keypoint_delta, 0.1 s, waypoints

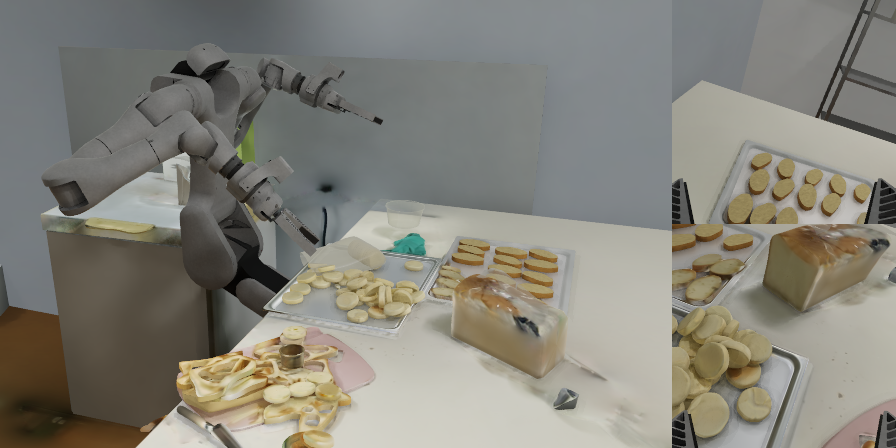R -54 613 1538, 71 68 -16, -3 -19 -98, 118. L 115 434 2079, 88 34 -33, -23 -30 -93, 119. Camera 803, 0 34 94, 100 0 0

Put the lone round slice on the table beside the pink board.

R511499500505489509502505506
